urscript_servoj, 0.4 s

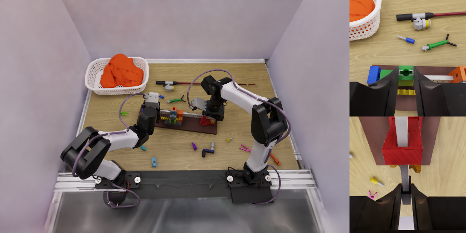R joints 27 106 80 -64 -1 -54, 294 -182 76, -1 2 -100, 99 -15 -1, 14. L joints -39 81 26 38 -31 -9, 340 138 116, 96 -12 -25, -12 -99 0, 24. Camera -183 49 938, 49 -1 -87, -1 -100 1
servoj([0.4721, 1.8472, 1.3892, -1.1104, -0.0112, -0.9474]) # right
rq_move(213) # right
servoj([-0.6851, 1.4090, 0.4472, 0.6663, -0.5477, -0.1582]) # left
rq_move(184) # left

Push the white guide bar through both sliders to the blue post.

servoj([0.5108, 1.8795, 1.4327, -1.1088, -0.0222, -0.9033]) # right
rq_move(232) # right
servoj([-0.6541, 1.3923, 0.4373, 0.6681, -0.4928, -0.1401]) # left
rq_move(255) # left
